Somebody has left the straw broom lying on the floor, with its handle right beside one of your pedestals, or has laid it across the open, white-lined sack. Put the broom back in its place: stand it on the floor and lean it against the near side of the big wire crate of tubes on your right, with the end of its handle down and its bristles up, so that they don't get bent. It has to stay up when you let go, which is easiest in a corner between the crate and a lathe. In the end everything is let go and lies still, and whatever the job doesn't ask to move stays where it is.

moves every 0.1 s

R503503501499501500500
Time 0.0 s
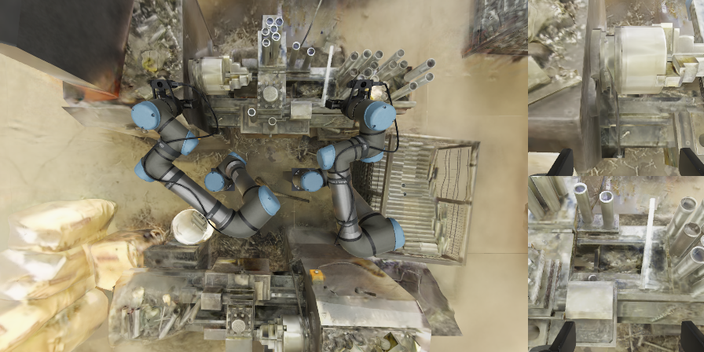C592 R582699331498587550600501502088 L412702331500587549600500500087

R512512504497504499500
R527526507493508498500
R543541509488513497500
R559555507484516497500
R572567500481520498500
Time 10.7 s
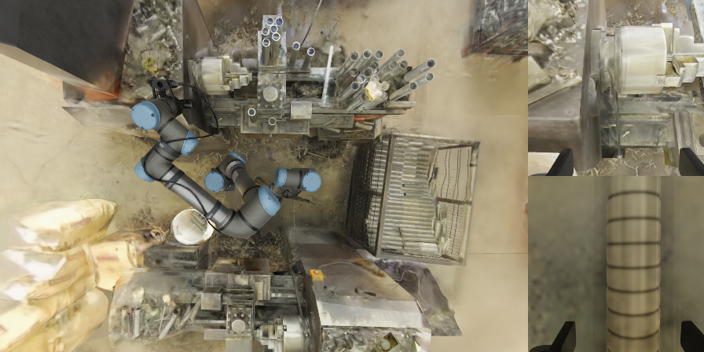C592 R530999181506599510478511403088 L412702331500587549600500500087

hold
hold
R500500499500501500460
R500500500500500500460
R500500500500500500460
R501500502500500500460
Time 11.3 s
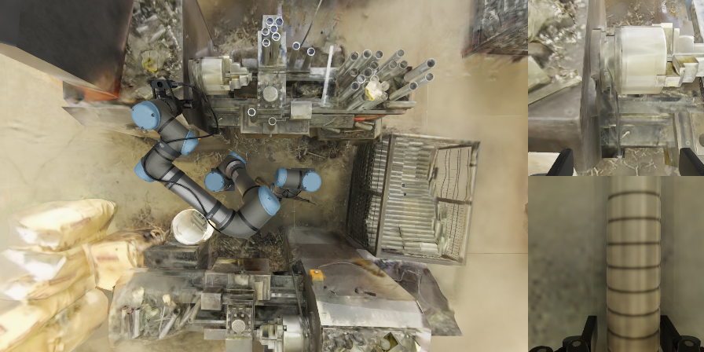C592 R530999181506599510478511403051 L412702331500587549600500500087

R500500499500501500460
R500500499500500500460
R500500499500500500460
R500500502500500500460
R500500500500500500460
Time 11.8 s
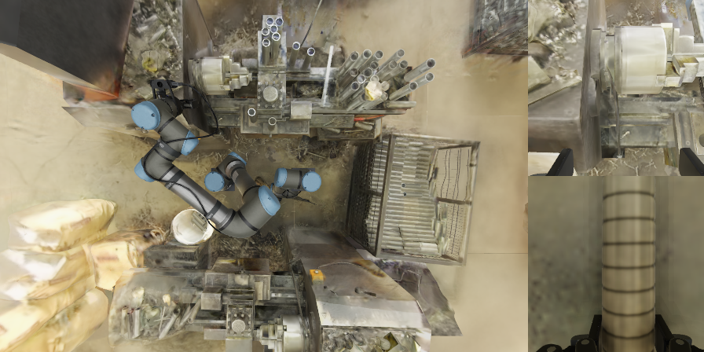C592 R530999181506599509477511403045 L412702331500587549600500500087

hold
hold
hold
hold
R500491501
R500482501
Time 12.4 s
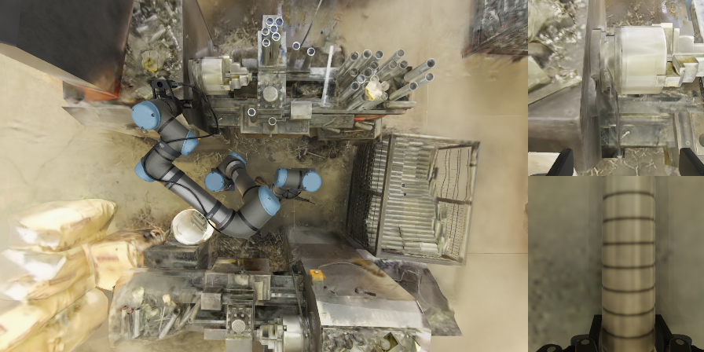C592 R530999182506599510478511403045 L412702331500587549600500500087

R500468500
R500461495
R505451494
R510445489
R522445483501498499490
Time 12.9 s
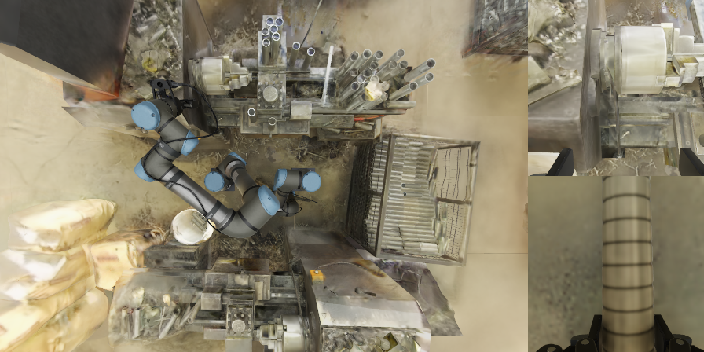C592 R532999180506599510478511403045 L412702331500587549600500500087

R530448480502497499490
R539454479502495499490
R542455480501495500490
R546458482501493500490
R547459483501492501490
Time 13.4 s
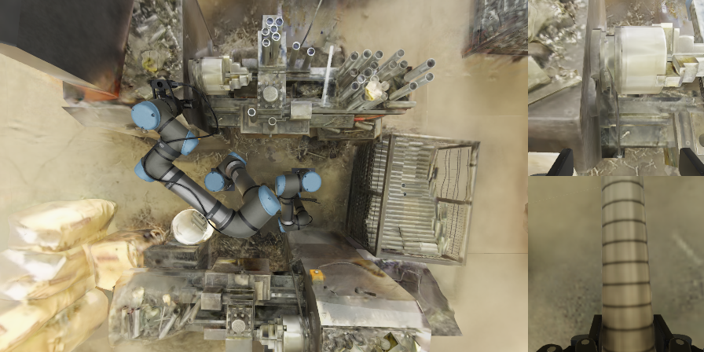C592 R550992172506599514486514402045 L412702331500587549600500500087

R548461485500490501490
R549461487499489501490
R550462489498487501490
R552462490497486502490
R552463491495484502490
